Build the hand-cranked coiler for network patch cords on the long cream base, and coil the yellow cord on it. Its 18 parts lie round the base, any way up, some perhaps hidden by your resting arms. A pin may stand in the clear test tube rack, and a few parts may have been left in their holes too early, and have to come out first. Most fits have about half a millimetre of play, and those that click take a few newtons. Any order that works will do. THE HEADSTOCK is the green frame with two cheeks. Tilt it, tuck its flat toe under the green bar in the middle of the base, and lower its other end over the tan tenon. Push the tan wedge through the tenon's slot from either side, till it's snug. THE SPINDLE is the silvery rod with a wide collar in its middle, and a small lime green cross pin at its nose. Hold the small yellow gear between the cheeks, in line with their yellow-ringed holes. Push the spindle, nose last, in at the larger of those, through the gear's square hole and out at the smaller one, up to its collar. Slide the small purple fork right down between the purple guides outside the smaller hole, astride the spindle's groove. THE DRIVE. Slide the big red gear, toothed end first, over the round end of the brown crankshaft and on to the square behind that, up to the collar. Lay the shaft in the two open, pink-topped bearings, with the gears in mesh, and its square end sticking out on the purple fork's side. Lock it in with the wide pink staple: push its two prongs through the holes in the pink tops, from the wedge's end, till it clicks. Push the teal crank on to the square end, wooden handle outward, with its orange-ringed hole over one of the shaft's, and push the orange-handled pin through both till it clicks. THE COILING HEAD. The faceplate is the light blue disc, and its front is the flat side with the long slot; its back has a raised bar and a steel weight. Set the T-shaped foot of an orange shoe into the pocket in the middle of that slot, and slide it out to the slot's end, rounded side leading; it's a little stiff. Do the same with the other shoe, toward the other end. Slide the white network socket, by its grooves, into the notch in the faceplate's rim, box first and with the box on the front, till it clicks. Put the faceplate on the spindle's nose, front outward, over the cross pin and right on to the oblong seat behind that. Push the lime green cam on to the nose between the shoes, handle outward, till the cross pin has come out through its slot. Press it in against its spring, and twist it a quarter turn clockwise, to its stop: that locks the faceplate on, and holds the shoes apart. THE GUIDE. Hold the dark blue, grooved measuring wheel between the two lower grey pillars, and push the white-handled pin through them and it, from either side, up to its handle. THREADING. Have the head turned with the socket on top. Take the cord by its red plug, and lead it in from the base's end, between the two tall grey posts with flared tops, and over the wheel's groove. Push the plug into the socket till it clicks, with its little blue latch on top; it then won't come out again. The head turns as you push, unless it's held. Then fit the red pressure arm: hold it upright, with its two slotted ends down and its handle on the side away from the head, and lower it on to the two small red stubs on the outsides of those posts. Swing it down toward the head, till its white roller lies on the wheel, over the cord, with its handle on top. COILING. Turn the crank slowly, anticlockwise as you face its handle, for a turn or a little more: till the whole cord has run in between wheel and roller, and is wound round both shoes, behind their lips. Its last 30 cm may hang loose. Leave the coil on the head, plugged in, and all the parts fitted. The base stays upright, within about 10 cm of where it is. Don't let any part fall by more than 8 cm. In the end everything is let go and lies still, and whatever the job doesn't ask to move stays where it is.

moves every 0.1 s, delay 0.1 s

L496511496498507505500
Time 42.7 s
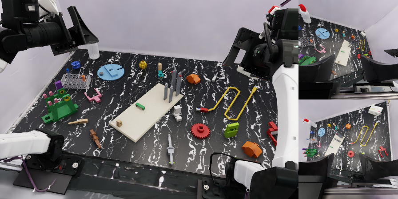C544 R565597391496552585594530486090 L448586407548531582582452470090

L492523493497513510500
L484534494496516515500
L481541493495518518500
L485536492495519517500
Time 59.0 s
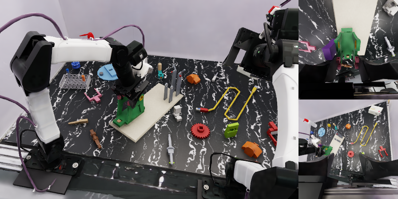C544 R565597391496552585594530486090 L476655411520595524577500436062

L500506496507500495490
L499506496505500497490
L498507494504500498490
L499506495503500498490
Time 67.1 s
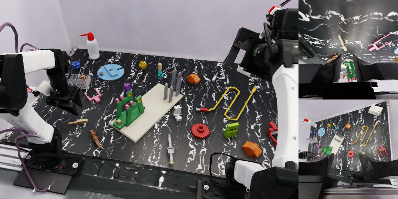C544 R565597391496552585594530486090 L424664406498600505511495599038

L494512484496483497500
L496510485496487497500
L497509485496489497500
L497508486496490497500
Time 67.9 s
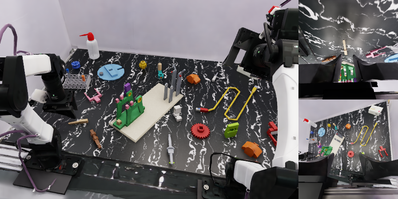C544 R565597391496552585594530486090 L420667404498600503489497599038

L502506487497496497500
L502505488497497497500
L502505487497498497500
L502505488497498497500
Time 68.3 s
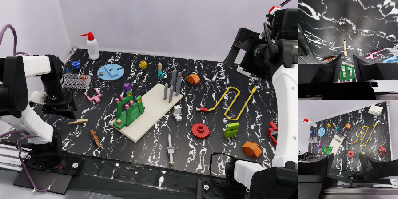C544 R565597391496552585594530486090 L420667403498600502486498599038

L502504489497499498500
L502502493
L501501495
L501501496
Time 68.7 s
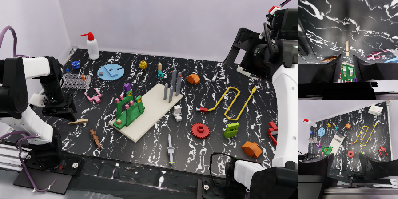C544 R565597391496552585594530486090 L420668401500600501485499599038

L500501496
L500500497
hold
hold
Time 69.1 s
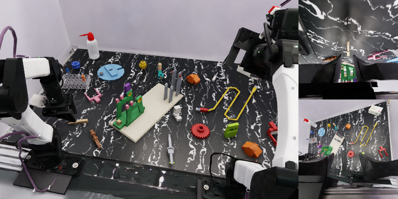C544 R565597391496552585594530486090 L420668401500600500485500599038

hold
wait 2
L500502505504500500500
L500503508508500500500
L500505509511500500500
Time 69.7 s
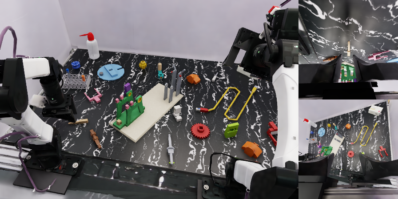C544 R565597391496552585594530486090 L420669400500600500485500599038

L500505511513500501500
L500505513513500501500
L500506514513500500500
L500510512508500500500
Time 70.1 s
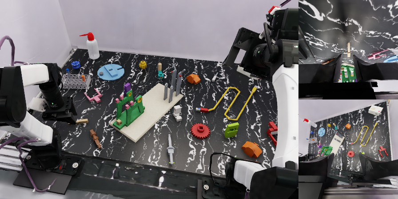C544 R565597391496552585594530486090 L420671400500600509485491599038

L500512510504500500500
L500512510
L500512508498500499500
L500512506496500499500
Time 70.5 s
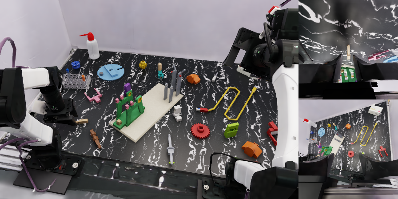C544 R565597391496552585594530486090 L421674400500600509485491598038

L500511505494500499500
L500509507495500499500
L500507509495500499500
L500503512
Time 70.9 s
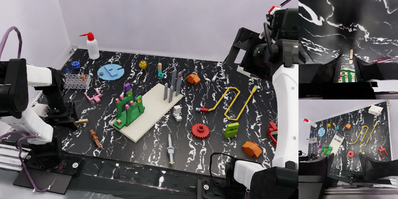C544 R565597391496552585594530486090 L421678398501600499485501599038

L499500513
L499501511
L499501510
L499501510
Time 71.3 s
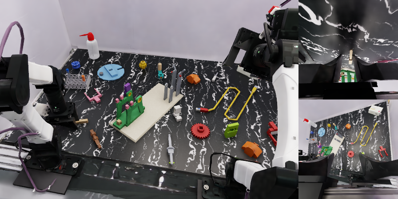C544 R565597391496552585594530486090 L421678399501600498485502599038

L499501510
L499501509
L499501509
L499501509
L499501508
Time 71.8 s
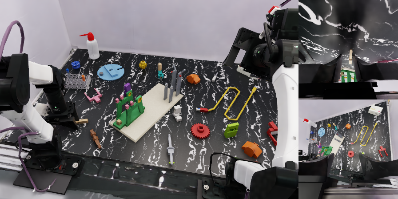C544 R565597391496552585594530486090 L421678399502600497485503599037

L499501507
L499501505
L499501505
L499501505
L499501505
L499501505
L499501505
L499501505
L499501505
L499501505
L499501505
L499501505
L499501505
L499501505
L499501505
L499501505
L499501505
L499501505
L499501505
L499501505
L499501505
L499501505
L499501505
L499501505
L499501505
L499501505
L499501505
L499501505
L499501505
L499494500501500501500
L499487495499500501500
L499480495
L499474496
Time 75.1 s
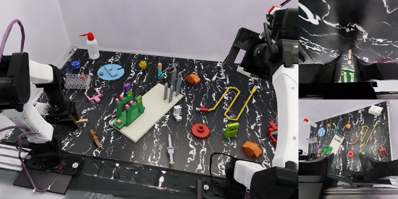C544 R565597391496552585594530486090 L421678400502600497485503599037

L499471498501501502500
L500472499501501502500
L500480496
L500487494
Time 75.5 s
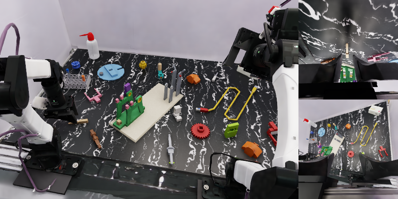C544 R565597391496552585594530486090 L421671402501600501485499599037

L499492492
L499493492
L499493494
L499494495
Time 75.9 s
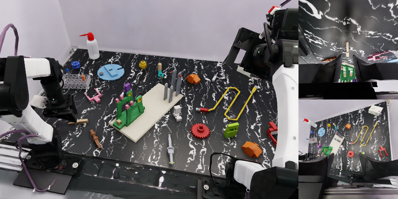C544 R565597391496552585594530486090 L421669401501600500485500599037

L499496497
L500498498
hold
hold
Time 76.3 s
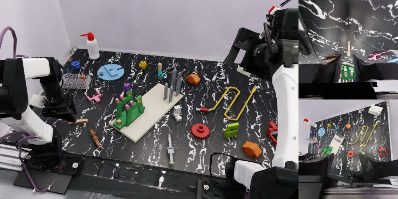C544 R565597391496552585594530486090 L421668400500600499485501599037

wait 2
L497501502
L494501502
L491501503501500499500
L489501503
L489501504
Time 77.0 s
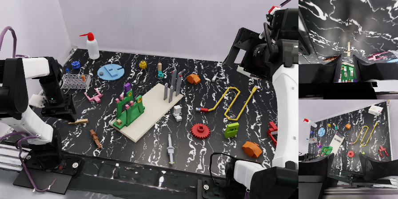C544 R565597391496552585594530486090 L419668400500600499484501599037

L493501504
L496501503
L498502503
L498502503
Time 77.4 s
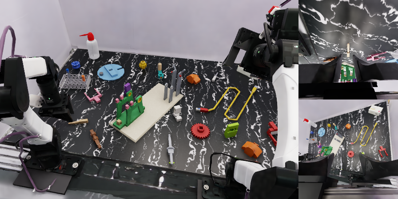C544 R565597391496552585594530486090 L417668400500600500485500599037

L498502503
L498502503
L499502503
L500501503
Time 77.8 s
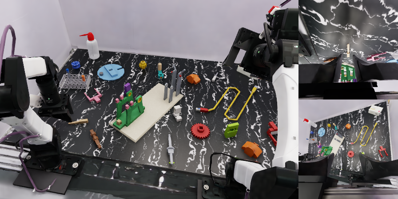C544 R565597391496552585594530486090 L417668400500600499485501599037

L501500502
hold
hold
hold
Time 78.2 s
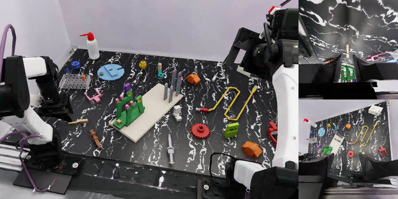C544 R565597391496552585594530486090 L417668401500600500486500599037

L504500500
L507500501
L510500501
L511500501
L512500501
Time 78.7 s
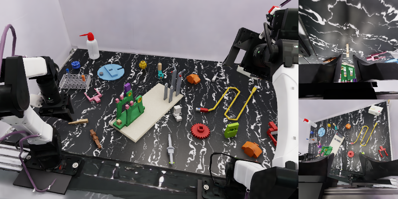C544 R565597391496552585594530486090 L418668401500600500487500599037

L509500501
L506500501
L504500501
L503500501
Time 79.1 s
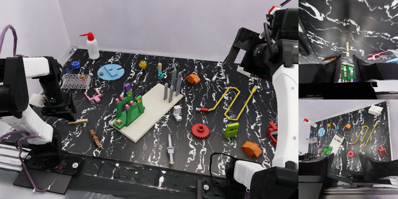C544 R565597391496552585594530486090 L420668401501600500486500599037

L503499501
L503499500
hold
hold
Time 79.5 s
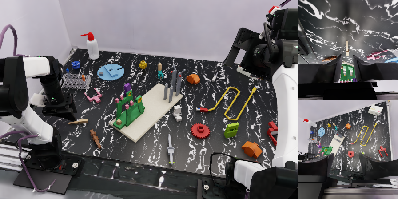C544 R565597391496552585594530486090 L421668402501600500485500599037

hold
hold
L499502502504500500500
L498504505507499500500
L498506505510499500500
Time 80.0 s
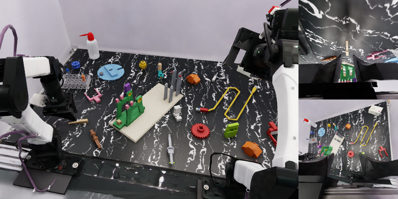C544 R565597391496552585594530486090 L421668403501600503485497599037

L499509501510500500500
L499511498509500501500
L499511499509500501500
L498514499505500501500
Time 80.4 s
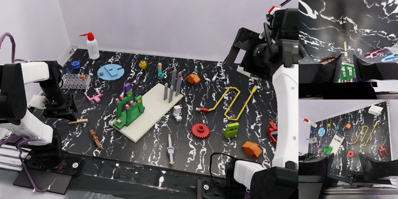C544 R565597391496552585594530486090 L421670403500599511485489598037

L498517498501500500500
L498518497498500500500
L499516495
L499515494495500500500
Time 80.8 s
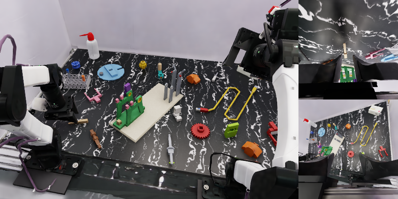C544 R565597391496552585594530486090 L421672403500599512485488598037

L499515494493500500500
L499516493491500500500
L499515494491500500500
L498510497493500500500
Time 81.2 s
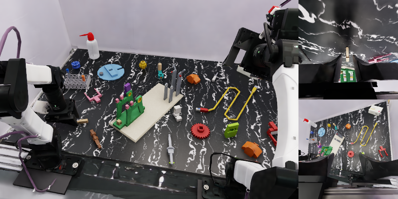C544 R565597391496552585594530486090 L421677401501600503485497599037

L498506500496500500500
L498502502
L498500502
L498500501
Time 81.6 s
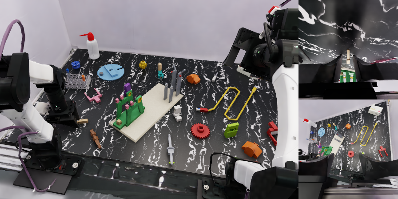C544 R565597391496552585594530486090 L421678401501600500485500599037

L498500501
L498501501
L498501501
hold
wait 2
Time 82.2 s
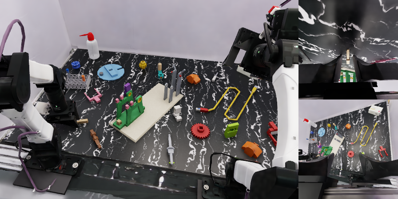C544 R565597391496552585594530486090 L421678401501600500485501599037

hold
hold
L499500499500500500463
L500500499500500500463
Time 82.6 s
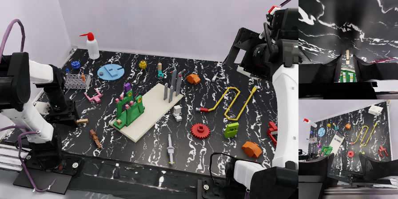C544 R565597391496552585594530486090 L421678402501600500485500599031

L500500499500500500476
L500500498499500500493
L500500498499500500493
L500500498500500500493
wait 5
R498498506505501493460 L501486494498501500493
